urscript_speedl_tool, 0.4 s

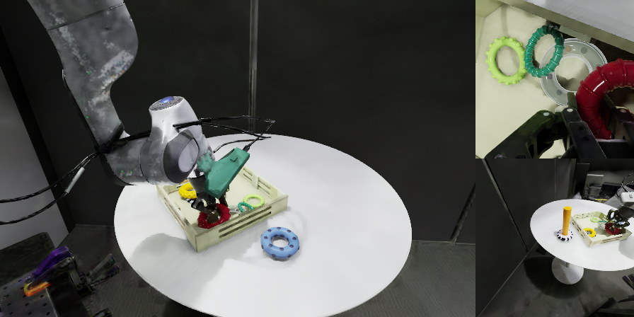R -48 485 598, 28 94 21, -54 33 -77, 29. Camera 531, 0 48 88, 100 0 0

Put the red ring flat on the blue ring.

speedl(in_tool([0.040, -0.122, -0.088, -0.08, -0.04, -0.04]), a=5)
rq_move(254)
